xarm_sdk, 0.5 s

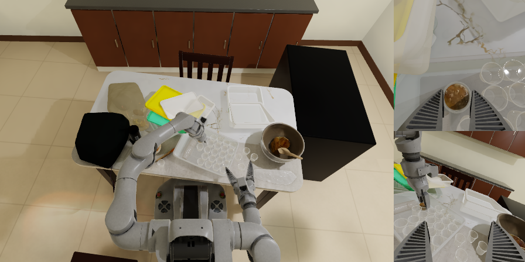R 371 -247 212, 94 4 -33, 15 -94 32, 119. L 630 -63 38, 30 -17 -94, -50 -87 0, 54. Camera -97 4 1322, 52 -3 -85, -1 -100 3
right.set_servo_cartesian([371.1, -246.9, 211.9, 136.4, -62.5, 49.2])
right.set_gripper_position(845)
left.set_servo_cartesian([629.6, -62.6, 38.2, 179.8, -20.0, -29.8])
left.set_gripper_position(379)

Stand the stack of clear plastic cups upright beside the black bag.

right.set_gripper_position(844)
left.set_servo_cartesian([630.6, -61.6, 37.3, 179.7, -20.1, -29.7])
left.set_gripper_position(425)
